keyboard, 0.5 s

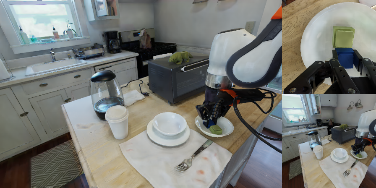R 257 388 440, -2 100 -3, -98 -2 -17, 32. Camera 413, -3 47 88, 100 7 0

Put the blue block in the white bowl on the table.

> z17
